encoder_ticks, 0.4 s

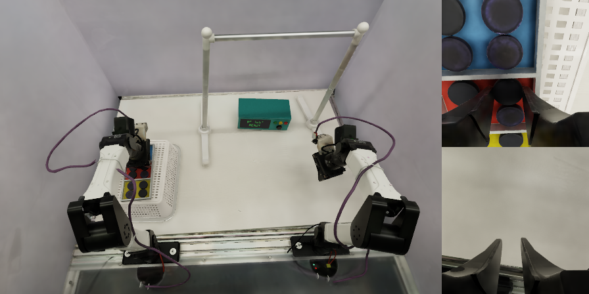R joints -12 78 55 -54 -7 -27, 233 -350 98, 23 7 -97, 27 -96 -1, 22. L joints 7 85 66 -50 1 3, 304 338 127, 37 1 -93, 5 -100 1, 29. Camera -112 48 926, 52 -1 -86, -4 -100 -1
1910,2933,2676,1431,1967,1743,22,2123,3011,2803,1479,2065,2084,29

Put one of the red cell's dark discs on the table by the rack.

1910,2933,2676,1431,1967,1743,21,1950,3014,2920,1363,2029,1999,18
